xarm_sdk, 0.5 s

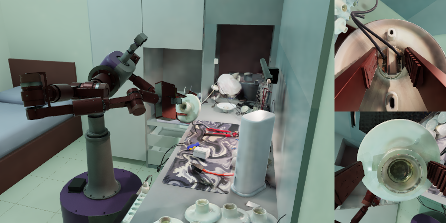R 565 -362 312, 65 66 -37, 8 -55 -83, 82. L 587 -335 288, 18 -97 19, 44 25 86, 34. Base. Camera 623 -1656 754, -10 93 -34, 99 10 0
right.set_servo_cartesian([564.8, -362.5, 311.6, -114.3, -24.2, -34.3])
right.set_gripper_position(754)
left.set_servo_cartesian([586.9, -335.3, 287.7, 77.6, 28.3, 4.7])
left.set_gripper_position(311)
base.move(0.0, 0.0, 0.0)

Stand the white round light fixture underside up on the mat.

right.set_servo_cartesian([550.1, -379.1, 328.1, -114.1, -23.9, -34.5])
right.set_gripper_position(757)
left.set_servo_cartesian([586.7, -335.0, 290.1, 77.2, 28.4, 4.5])
left.set_gripper_position(0)
